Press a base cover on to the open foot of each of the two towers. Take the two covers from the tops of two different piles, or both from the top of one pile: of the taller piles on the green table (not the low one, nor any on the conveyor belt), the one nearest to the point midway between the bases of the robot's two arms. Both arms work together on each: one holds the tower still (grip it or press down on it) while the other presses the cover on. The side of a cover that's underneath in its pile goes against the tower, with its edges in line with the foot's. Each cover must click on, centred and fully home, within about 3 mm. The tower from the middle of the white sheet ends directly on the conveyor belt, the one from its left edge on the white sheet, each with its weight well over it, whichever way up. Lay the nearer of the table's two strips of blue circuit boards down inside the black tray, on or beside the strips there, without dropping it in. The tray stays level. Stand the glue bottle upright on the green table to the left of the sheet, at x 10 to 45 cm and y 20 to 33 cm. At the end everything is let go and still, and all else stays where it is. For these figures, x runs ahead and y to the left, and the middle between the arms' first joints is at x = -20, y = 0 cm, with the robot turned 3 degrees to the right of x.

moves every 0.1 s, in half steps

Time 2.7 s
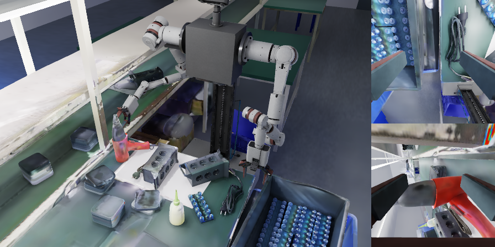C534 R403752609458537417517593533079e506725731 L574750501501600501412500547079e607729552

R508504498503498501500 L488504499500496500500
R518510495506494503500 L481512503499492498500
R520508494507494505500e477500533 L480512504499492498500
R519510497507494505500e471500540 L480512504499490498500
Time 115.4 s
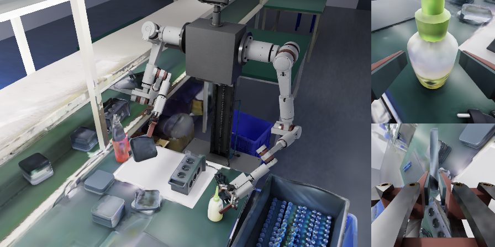C534 R455729557473559424468569565012e442743669 L531778489422556472466499594077e640743585

R523498506500488504490 L522484507
R522498504500488504490 L523484508e510500515
R522500504500488504490 L523486508e510500515
R518500504500490504490e509504509 L516488505
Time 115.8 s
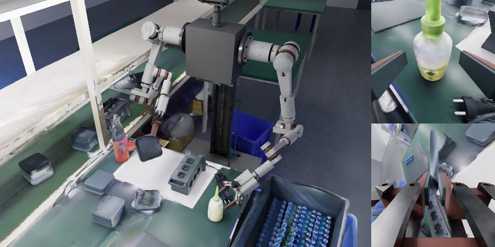C534 R460729558478558422459567562012e440743671 L536774491422556472465499594077e643742588

R519500506502490504490e510504510 L515492510
R526500507502488504490 L516490514498498501500
R527500504500486504490 L519490515498496501500
R527500504500484504490 L520492517
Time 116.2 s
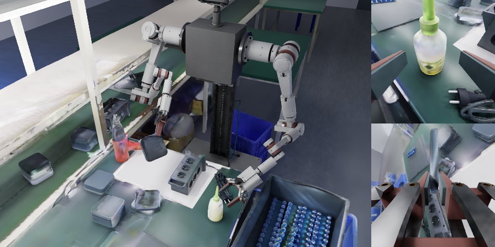C534 R466730559485559420451565558012e441744672 L540772494422556470464500593077e646743592

R521500505501488506490 L517492516499498498500
R516500505500492504490e507504510 L508500519499494498490
R518500504499490503490e509504513 L501510524498494501490
R518500504499490503490 L499512528498494501493
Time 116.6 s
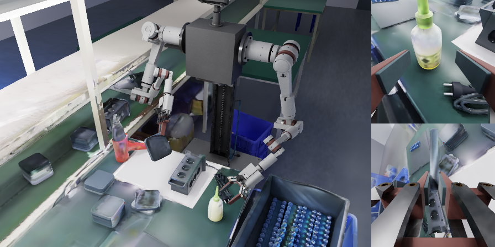C534 R470729560489558419445564554012e441744674 L542772497424556467461501592069e647743598

R515500503500492504490 L499512528498492501500
R514500504500492504490 L499512528498492501500
R516500505499492503490 L499512528498494501500
R515500503499492503490 L499512528499494503500
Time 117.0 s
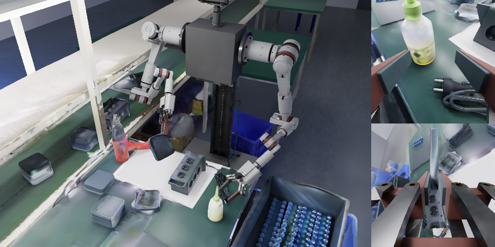C534 R473729561493557418439562549012e439744674 L542775503426555461455503589068e643745610

R514500504501492502490 L499510523498494501500
R514500504502492504490e511504508 L499510523498494501490
R514500501500492504490e514504509 L501510527498494501490
R516502505499492503490 L502512529500494500493
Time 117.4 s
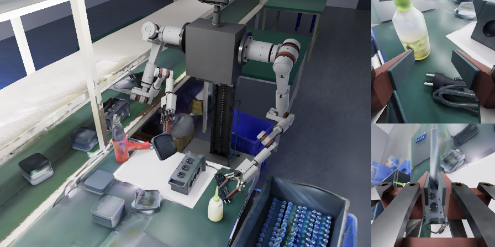C534 R476729561496557418435561545012e441745675 L542777508428554457451504587058e640745620

R516500505499492503490 L499510528500494500500
R514500504499492503490 L499510528498496501500
R516502505502490504490 L501510527499496503500
R517502507501492502490e522504511 L502510526500494500500
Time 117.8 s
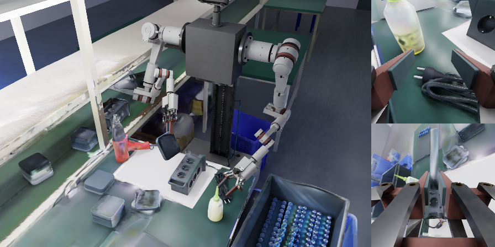C534 R480729562501557418430558540012e444746679 L542779513429553454448504585058e638743630

R513498502499494503490 L500510525500494500500
R514504506501494502490e511502508 L500508525499496503490
R515500503499490503490e512502510 L502508526498496501490
R516502505501490502490 L502508529500496500493
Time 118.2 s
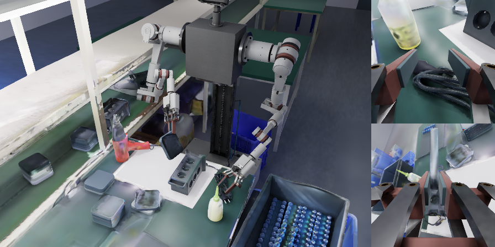C534 R483730563504557418426557536012e449747682 L543781518430552451445505583049e635742638

R514502504501492502490 L500508530e513488529
R514500504500492504490e528504515 L502508526500496500500e540488515
R514500504500492504490e537504519 L502510529498496501500
R517500507500492500490 L502510533e517486527
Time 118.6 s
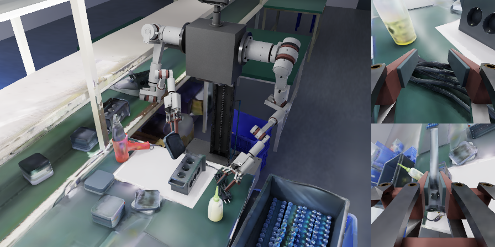C534 R486730564508558419422555531012e454747684 L543782524431551448442505581048e642739643

R512500505499494503490 L502508526500498500500
R514502504501494502490e496500502 L500506525500498500488
R515502503499492503490e486500496 L501506527500498500488
R511500503498490505490 L501506531500500500493
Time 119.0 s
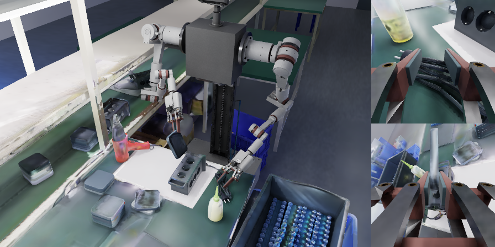C534 R489729564511557419420554527012e455747685 L543782528432550446441505580037e645737646

R513502507502490504490 L503506530
R514500506501492502490 L503508530
R514500504499492503490 L502508529501498502500
R514502504499492503490 L500508530e498486530
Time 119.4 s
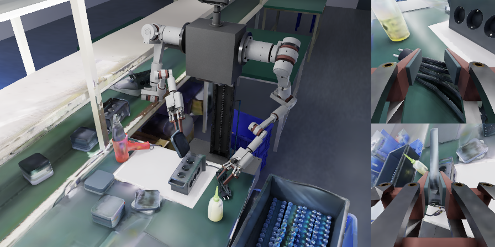C534 R492730566516558420417551520012e456747685 L543782534431548445441507580037e650734649

R511502503500494504490 L503508528
R511500503500492504490 L501506527503498501488
R514498504499490503490 L498506530503500501488
R512502505499492503490 L499504532503500501492e523488508
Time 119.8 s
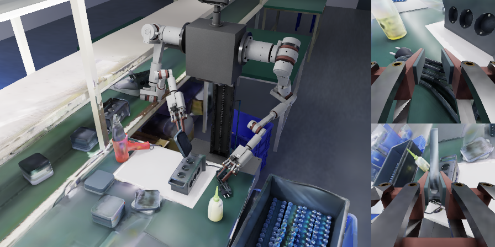C534 R495730567520558421414549515012e454747685 L543782539432547444440506580026e651731654

R512502505500492504490e506500503 L498508535
R512500505500492504490e507500501 L500508534
R514500504499492503490 L501506531
R512502505500490504490 L499508532
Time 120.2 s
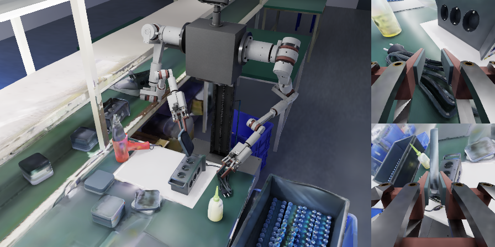C534 R498730568523559422412546509012e454747685 L543782546431547445440506580026e653729657

R509502504499492503490 L501506527503502501500e514490506
R508500502499494503490e505500502 L499504528503502501488e524492499
R510502506500492504490e508500498 L495502530502502499488
R512500505499492503490 L495500530502504499493
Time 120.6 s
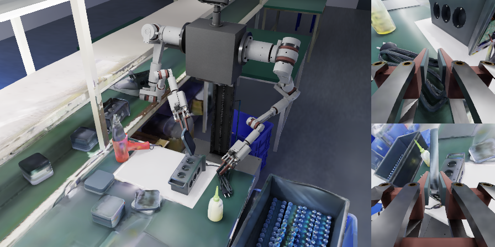C534 R500730569526558423410544503012e453747684 L542783552430548447441505581015e656726659

R511502503500492504490 L494500528
R511502503500492504490 L495500530e507490510
R512500505499492503490 L495500530502502499500
R512502505500490504490 L494500531
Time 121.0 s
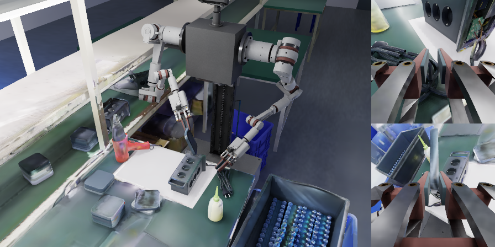C534 R503730570530559425409541497012e452747683 L541783558430549448443504582015e659724660

R509502504500492504490 L494498523500502500500
R506500503499494503490e508500502 L493498522500502500493
R509502504499492503490e510500502 L491498525502502499493
R509502504502492504490 L489496526e509496500
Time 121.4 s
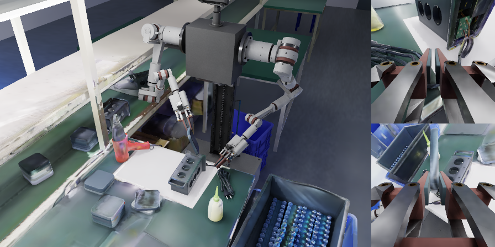C534 R505731571532560427408538491012e451747683 L539783563429550450444504583005e659723662

R509502504500492504490 L488496524500504500500
R509500504497492504490 L487498527
R510504506500490504490 L489496526502502499500
R509502504500490504490 L489496526
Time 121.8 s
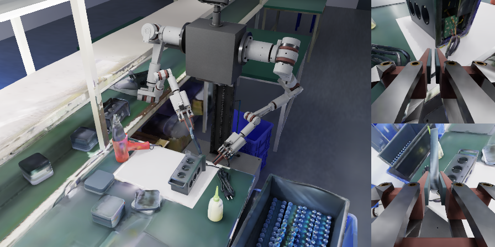C534 R507731572535561429408536485012e450747681 L537783569429551452446504584005e660722663

R505500502499494503490e506500499 L489496522
R506502503499494503490e509500500 L487496518502502499496e497498504
R509504504502492504490 L483496520e495500503
R507502505500492504490 L481494519502500499500
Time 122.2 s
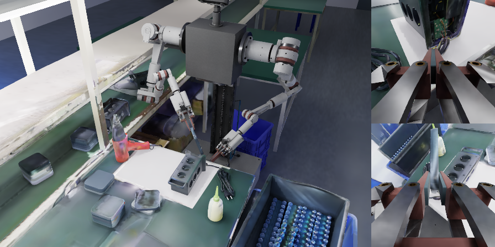C534 R508732573537563432408533480012e450746680 L534782573428552453447503585000e658721666

R507502505499492503490 L483496520
R509504504500490504490 L482494521502498499500
R506502503500492504490 L482496521
R506502503500492504490e504500498 L482496521502500499500e492500506
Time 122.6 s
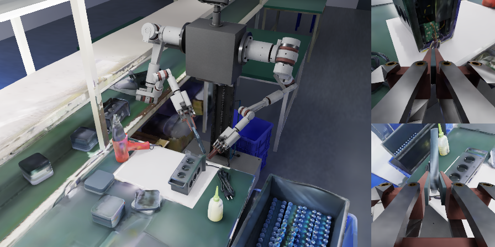C534 R510732574540563434408530473012e448746679 L530780578429553453446502584000e654719670

R506502503499492503490e506500499 L486496516e499502498
R506502503499494503490 L483496516502500499500
R504504503500492504490 L480496517
R506504503500492504490 L477494517503498501500
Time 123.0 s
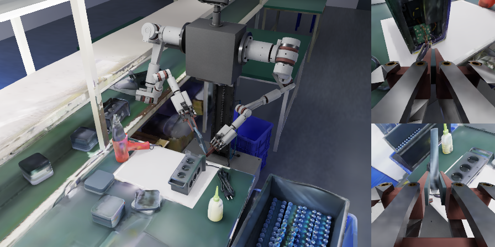C534 R511733575542564436409528468012e448746678 L526779581430554453446502584000e651719672

R505504504500492504490 L477496517504496500500
R506502506499492503490 L479496516
R504502503499492503490 L480496517504498498500e486502503
R505504504500492504490 L478498518e488504499
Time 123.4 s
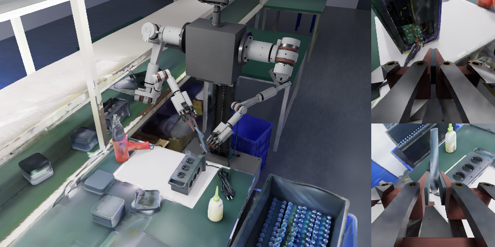C534 R513733576545565439411525462012e446745676 L522779586432556454444500583000e646718676

R504504503500492504490e506500494 L479496516
R508510507500482509490e494496485 L490498507
R513516511500472513490
R508518511499468516490 Le513512482
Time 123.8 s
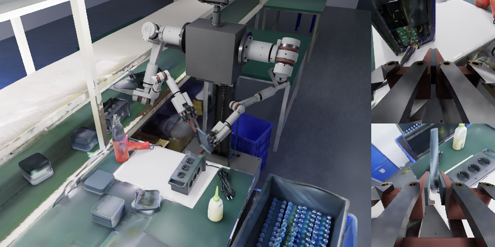C534 R515736578549569446417518447012e443744672 L520779587432556454444500583000e645718676

R503522510499468516490 Le516514478
R498524505499470516490
R493526504501472515490
R494516501500482509490
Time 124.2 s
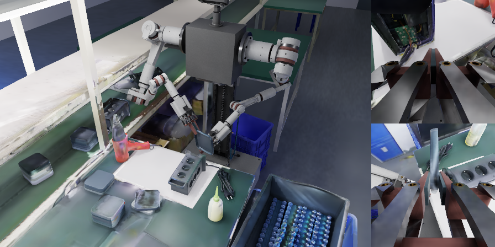C534 R514741580551575458429509430012e436741665 L520779587431556454444500583000e646719674

R493516499499484507490 Le516514478
R489524501501478511490 Le516516475
R488524499501480511490e488492486
R488522499500482509490e490494490
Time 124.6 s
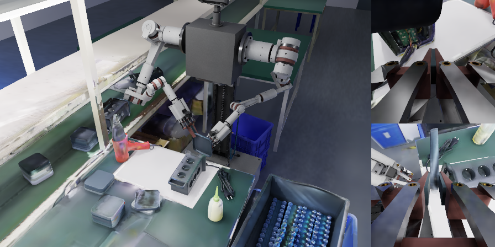C534 R513746580552579466440504420012e432739662 L520779587431556454444500583000e648720672

R486524499500484509490
R486524496500484509490 Le514512479
R490518498501486506490 Le514514479
R490518498500490504490
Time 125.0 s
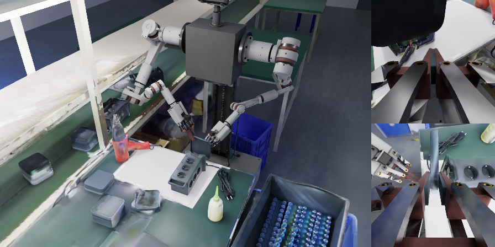C534 R511750580551581471449502414012e430737660 L520779587431556454444500583000e649721670

R491522496500492504490
R491522496502494504490
R494518497501494502490
R495516498499494503490 Le509510484
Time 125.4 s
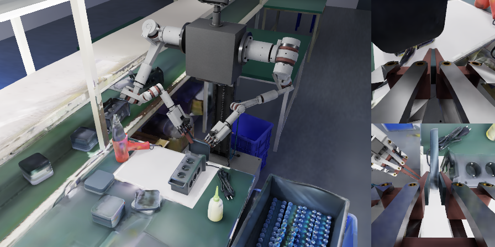C534 R509755579550583475454501411012e428737660 L520779587431556454444499583000e649722670

R495514498500496504490 Le510512481
R496512497
R499512498
R499512498
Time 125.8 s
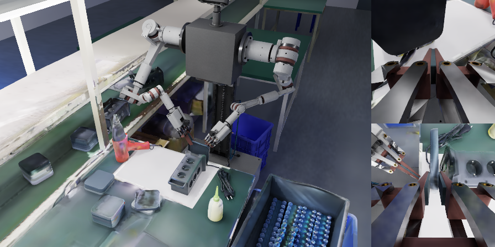C534 R508757579549583475455500411012e427737660 L520779587431556454444500583000e651723668

R499510498
R499510498
R499510498
R499508498 Le508508485
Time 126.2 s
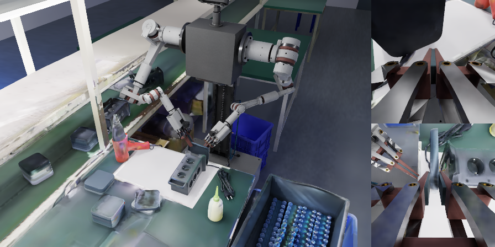C534 R508759578549583475455500411012e427737661 L520779587431556454444499583000e651723668

R500506500 Le508510485
R500506500
R499506498
R497506499
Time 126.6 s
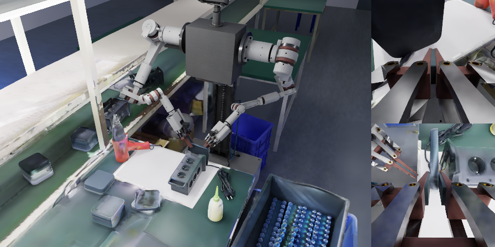C534 R508760578549583475455500411012e427737661 L520779587431556454444500583000e652724666

R498506501
R500504500
R499504498
R499506498 Le506508486
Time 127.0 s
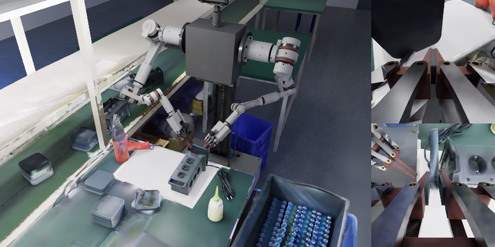C534 R508761578549583475455500411012e427737662 L520779587431556454444499583000e652724666

R500506500 Le508508485
R500504500
R500504500
R500506500
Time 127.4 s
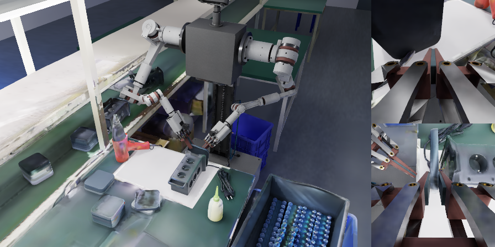C534 R508762578549583475455500411012e427738662 L520779587431556454444500583000e653725664

R499506498
hold
hold
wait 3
R494508501499498498490 L497498490
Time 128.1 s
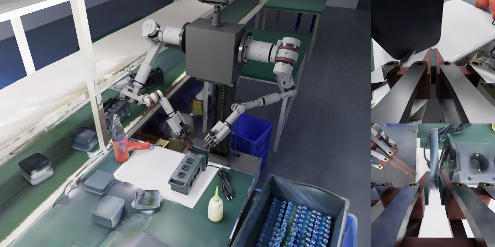C534 R507763577550583475456500410012e427738663 L520779587431556454444499583000e653725664

R490516498497498495490 L493498483
R491516500 L491496480
R496512502 L490496481
R500506500 L491496480
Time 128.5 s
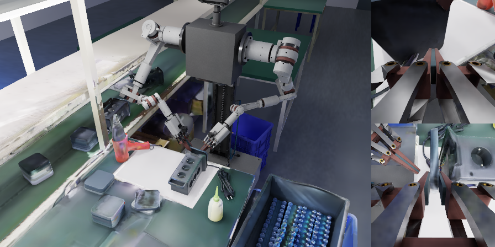C534 R506766577551582475456500410012e426738666 L518779583432557454444499583000e652728659

L491496480
R500500500500500500514 L491496478
R500500500500500500509 L491496478
R495490503500500500511 L493498488
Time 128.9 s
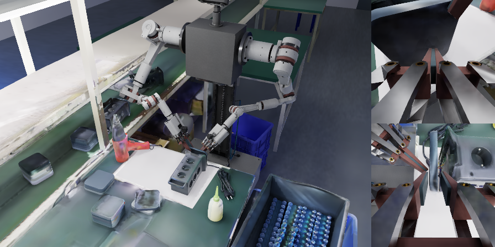C534 R506766578551582475456500410021e426738666 L516778579431557454444499583000e650731655

R488480507
R492488502
R500500500
R500500500
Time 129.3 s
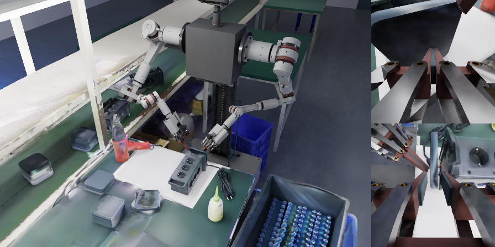C534 R505764578551582475456500410023e425738666 L516778579431556454444499583000e650732655

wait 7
R495490503
R488480507
R490486503
R490488503500500500515
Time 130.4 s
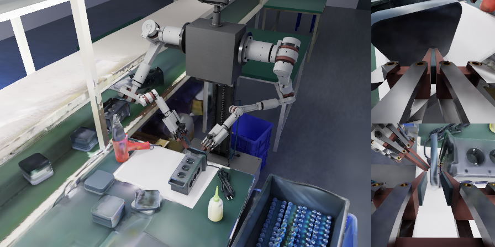C534 R503761579551582475456500410026e424738665 L516778579431556454444499583000e650732655

R488480507500500500515
R487476505500500500509
R487478505
R490486503
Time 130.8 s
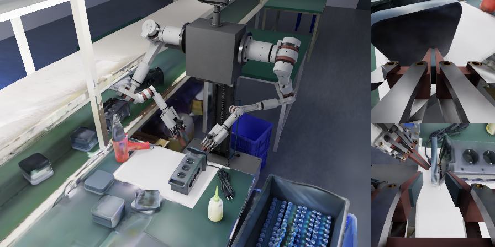C534 R500757580551582475456500410037e422736664 L516778579431556454444499583000e650732655

R494494489500500504513
R495496478501502506513
R497494472503502505509
R497494472504500507500
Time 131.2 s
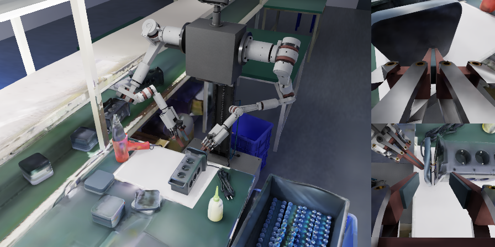C534 R499756576548585476456500410049e422734659 L516778579431556454444499583000e650732655

R499494476501500506500
R499498478501500506512
R500502475503500505512
R501502472503500505508
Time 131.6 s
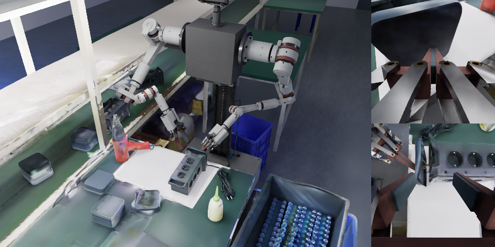C534 R499756571544587477455499410060e424731651 L516778579431556454444499583000e650732655

R501502472502502508500
R501502472502502508500
R501502472503500505500
R501502472503500505500
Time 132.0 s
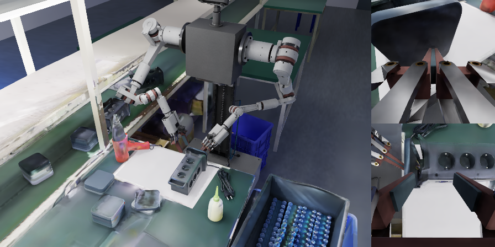C534 R499756565539590479454499411060e426728645 L516778579431556454444499583000e650732655

R501502472501500506510
R502502474501500506510
R502502474504500507507
R501502472504500507500
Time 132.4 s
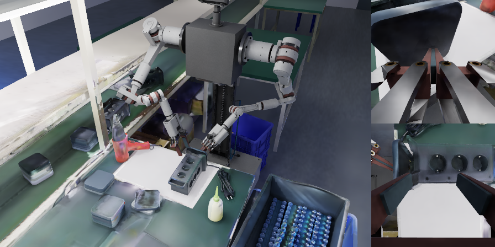C534 R499757559534592481454498411069e428725638 L516778579431556454444499583000e650732655

R501502472501500506500
R500502475501500506500
R501500477503500505500
R501500484
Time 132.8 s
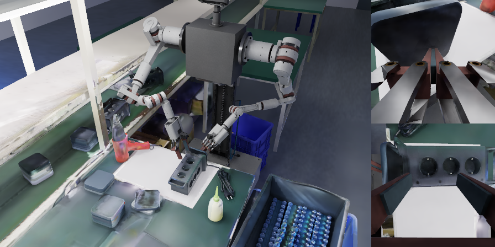C534 R499758554531593482453498412069e430722633 L516778579431556454444499583000e650732655

R501502486500500504508
R501502484500500504509e521496489
R501500484502500504506e524498490
R501500486
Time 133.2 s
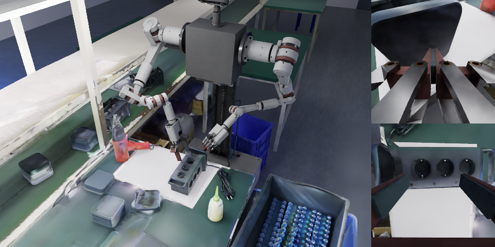C534 R498758551527595483453497412076e434720630 L516778579431556454444499583000e650732655

R501502486501500502500
R501502488
R501500488499500503500
R501500488500500504500
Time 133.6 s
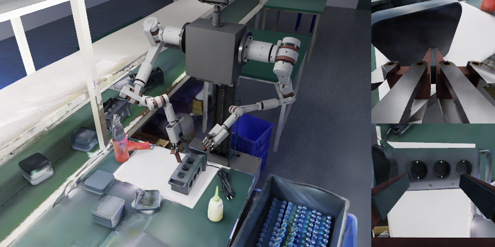C534 R498759548526595483453497412076e435719629 L516778579431556454444499583000e650732655

R502500492
R501500493e516500496
R500502491501500502500e518500495
R502502492
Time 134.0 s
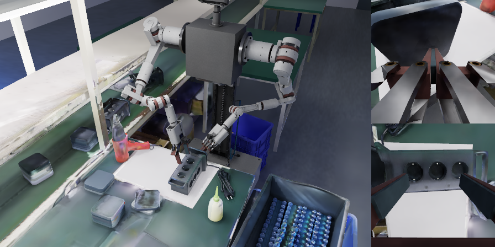C534 R498759546524595483453496412076e437718627 L516778579431556454444499583000e650732655

R501500493501498502500
R501500493
R500500491501500502500
R500502491
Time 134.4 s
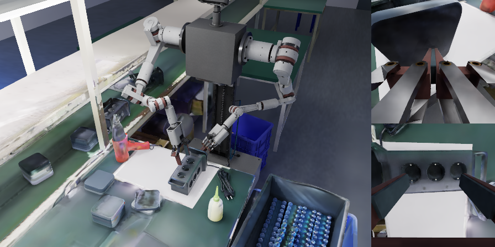C534 R498759544523596484453497412076e438717625 L516778579431556454444499583000e650732655

R501500493501500502500
R501500493
R502500495e514502497
Re512504501
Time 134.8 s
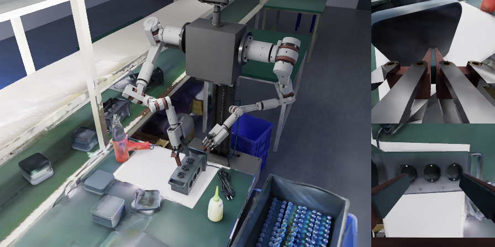C534 R498759543522596484453496412076e440716624 L516778579431556454444499583000e650732655

hold
hold
hold
R502510499
R504520500501500502500
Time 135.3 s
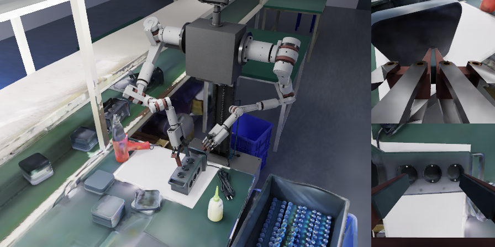C534 R498759543522596484453497412076e440716625 L516778579431556454444499583000e650732655

R505520502
R505518502
R504518500
R504514500
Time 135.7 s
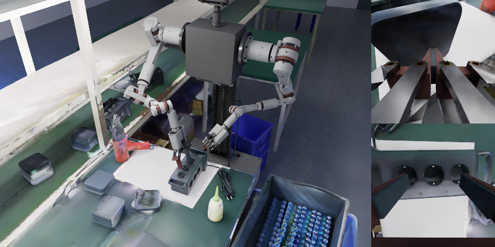C534 R499764543522596485453497412076e441717625 L516778579431556454444499583000e650732655

R504512500
R502512499
R503512501
R503510501
